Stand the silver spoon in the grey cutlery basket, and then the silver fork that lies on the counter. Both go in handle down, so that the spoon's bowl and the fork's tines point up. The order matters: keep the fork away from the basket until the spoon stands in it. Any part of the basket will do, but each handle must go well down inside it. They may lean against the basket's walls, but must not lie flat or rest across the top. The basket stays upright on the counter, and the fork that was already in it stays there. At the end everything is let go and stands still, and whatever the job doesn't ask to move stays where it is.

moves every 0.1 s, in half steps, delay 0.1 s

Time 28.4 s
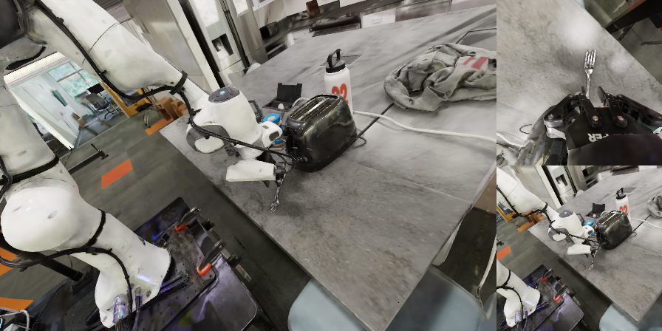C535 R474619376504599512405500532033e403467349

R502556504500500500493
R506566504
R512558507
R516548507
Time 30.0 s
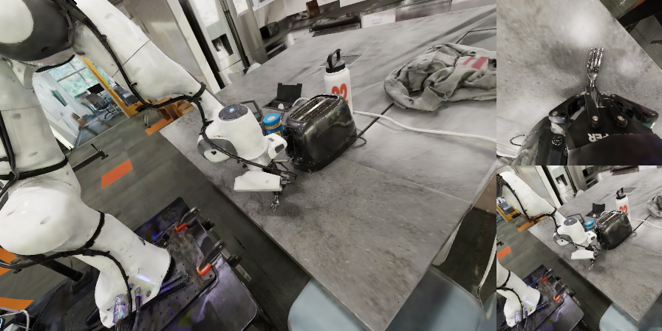C535 R475631377504599512405500532007e411473354

R498500500500500500493
R498500500500500500493
R498500500500500500493
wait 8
R494486496
R490474493
R483452489504510502493
R475430484510522507493
R463402486515536513493
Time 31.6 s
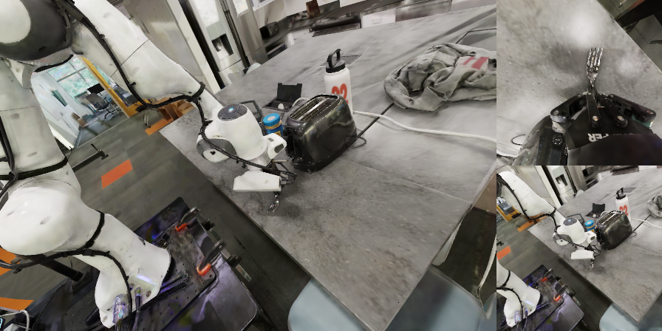C535 R475629376504599513406500534007e409471351

R453382489521546519493
R442364500524556526493
R431352510526562530493
R424350523528564534493
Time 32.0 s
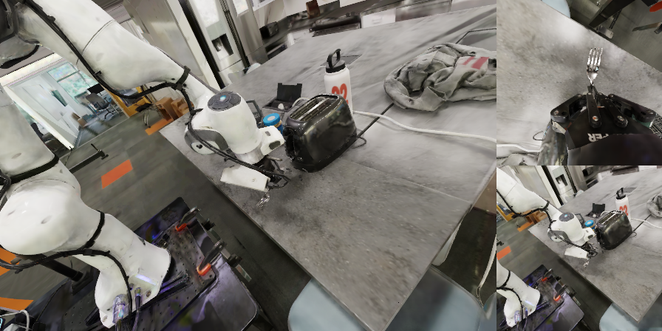C535 R471614375499597523418486556007e399464342

R422352533528564538493
R421360547527562542493
R422368555527562544493
R426380565525560548493
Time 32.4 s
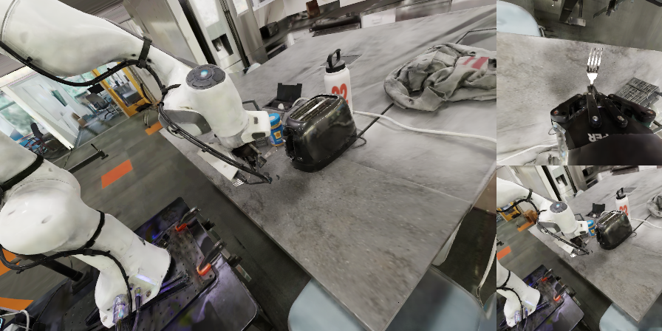C535 R463594382491592538443464574007e386458329

R429390572525558552493
R432400584523558554493
R436408592522556558493
R439416604520552559493
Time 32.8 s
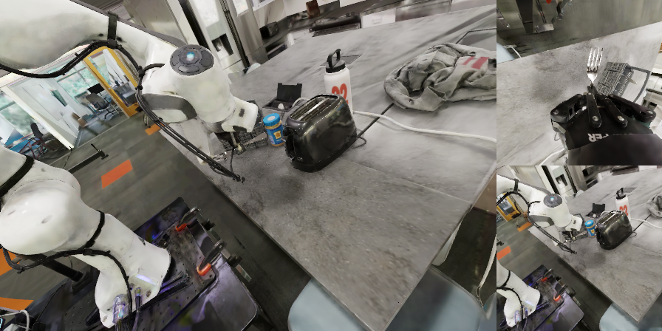C535 R454580394483583554477444579007e378456323

R445422611520550563493
R448430615518546565493
R452436617516544567493
R454446619513542571493
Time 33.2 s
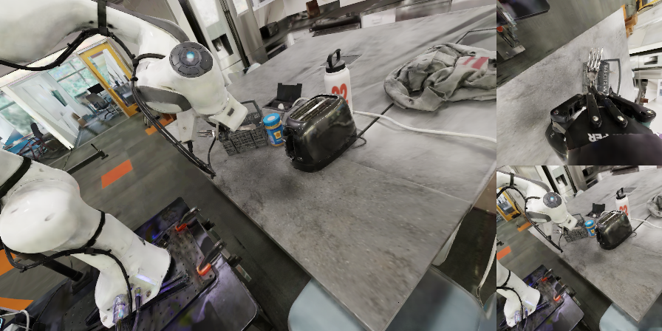C535 R447570410475569568514433573007e376456322

R456456623509540573493
R460468628507536577493
R459476630505532576493
R461486634503530578493
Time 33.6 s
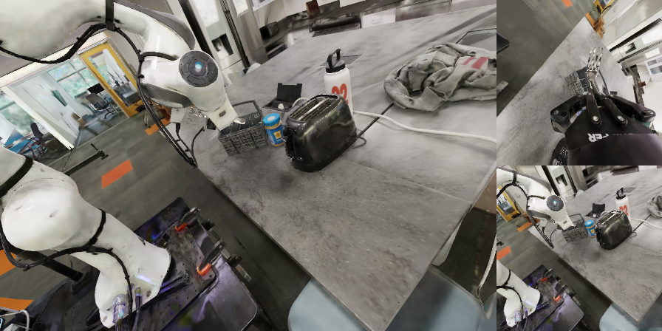C535 R440563428468553579549438561007e379456327

R463494634503526580493
R463504636501524582493
R463512636499522582493
R466522626495518578493
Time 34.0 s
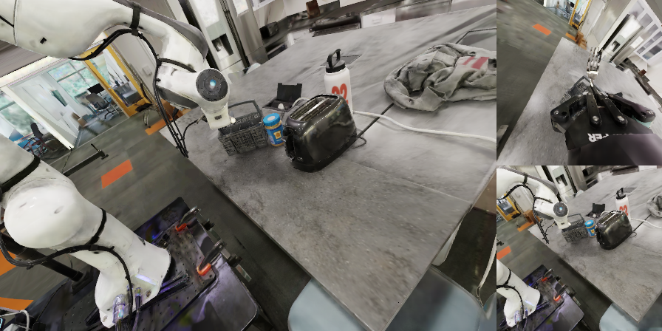C535 R434562447463537586576459550007e386459338

R466530618493514572493
R470532598494510564493
R475532583494506556493
R480528561495504546493
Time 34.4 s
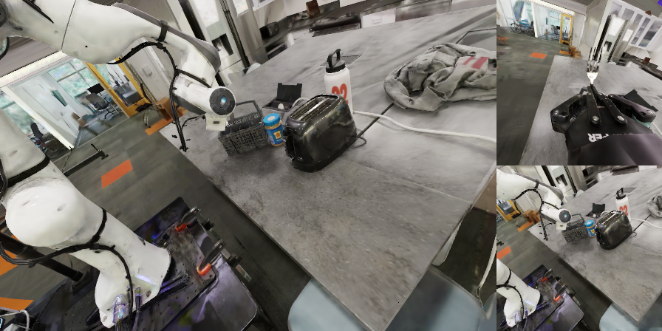C535 R429566462460525588588484544007e392463349

R485522547494502536493
R490512529494500526493
R493502520495498518493
R495494514497498514493
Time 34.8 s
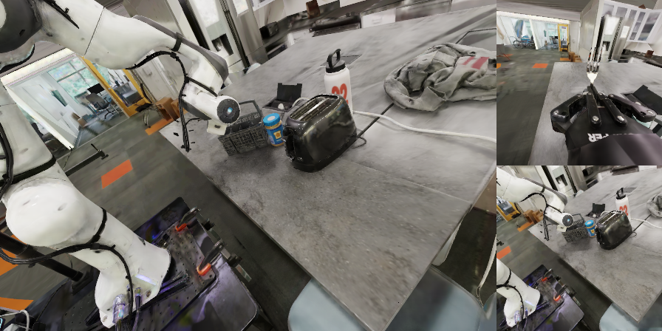C535 R428570467459522589590494543007e396466354

R493492510497498512493
R493492508497498512493
R492494505495498512493
R494496506495498510493
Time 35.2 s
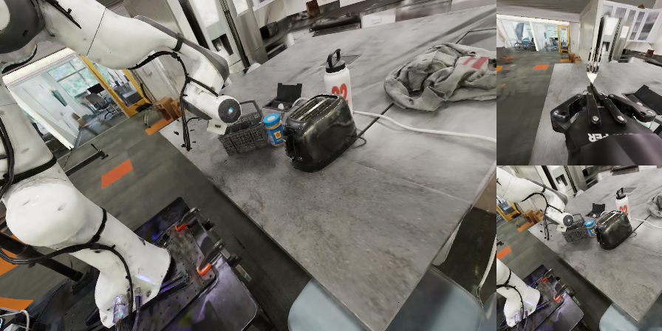C535 R428569468459521589590497543007e396467355

R496500504496498506493
hold
R500504496
R500504496
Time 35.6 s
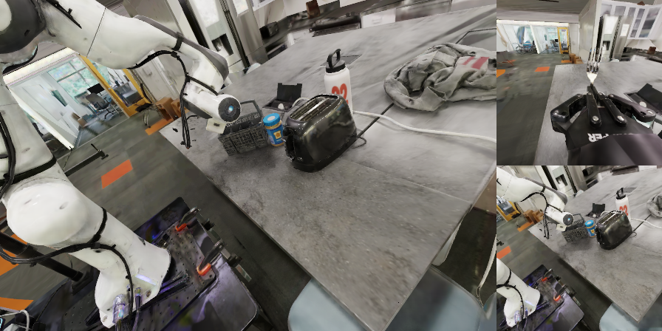C535 R427569469458521588590500543007e396467355

R500502496
hold
hold
hold
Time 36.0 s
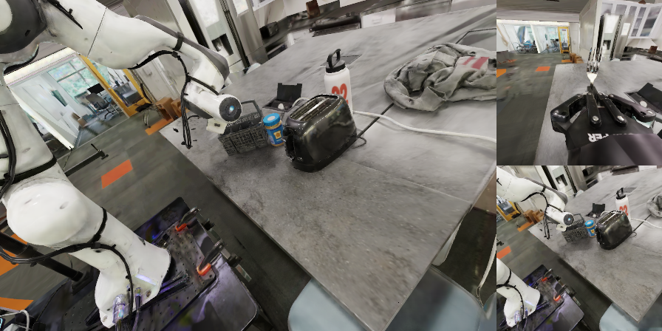C535 R427569468457521588590500544007e396467356

R498514498
R498530498
R498564498
R500594498498500498493
R502616502496500494493
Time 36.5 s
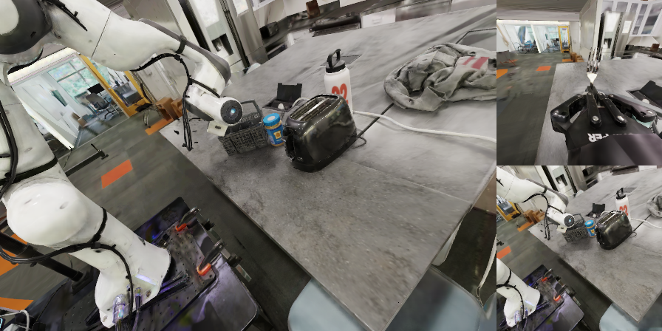C535 R426575467456523587590502544007e398469358

R506626504495502492493
R509614509495502490493
R509602513495502490493
R509576515497504490493
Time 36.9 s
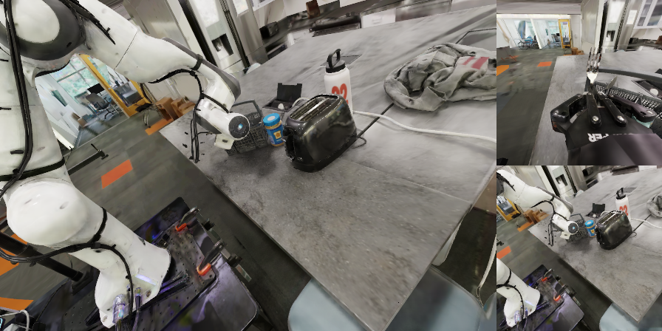C535 R426593466455528585589503546007e403475365

R509556515501504492493
R507534514503504492493
R507518510503504492493
R505508510502504494493
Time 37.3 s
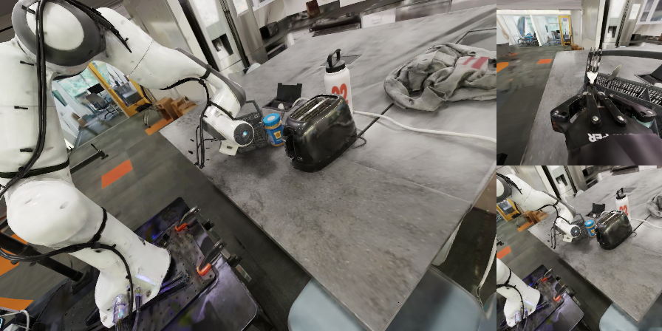C535 R426599467455529585589503546007e405479369

R505502508502506494493
R503502508502506494493
R504502506502506494493
R502504504502504494525
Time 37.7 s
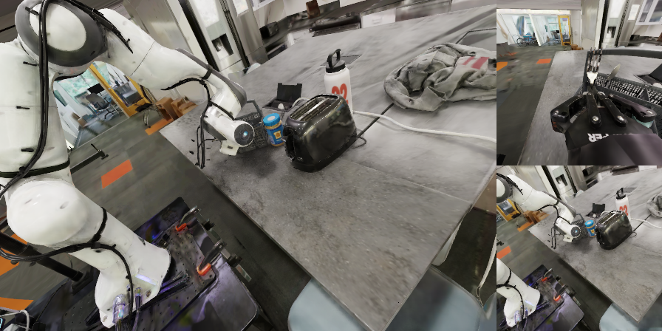C535 R427599468457529585589501545007e405480369

R500504500500502496525
R500502496500502498524
R500502496500502500515
R500500494500500500506
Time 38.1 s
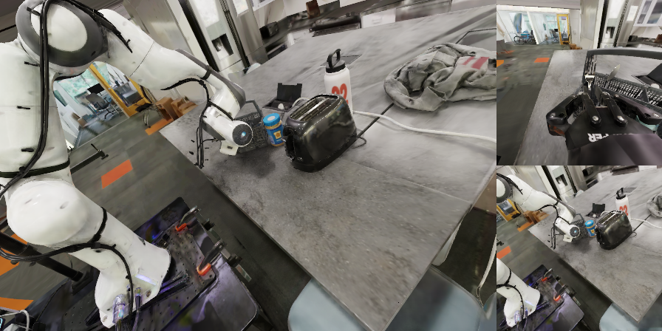C535 R427600468458529586590500544032e405480369

R500500494
R500498496
hold
hold
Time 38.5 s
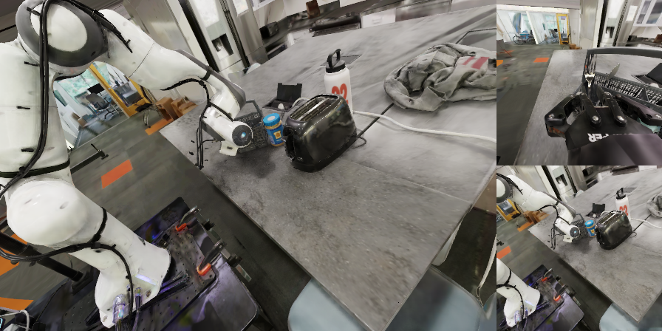C535 R427600468458530586590500544032e405480369

hold
hold
hold
hold
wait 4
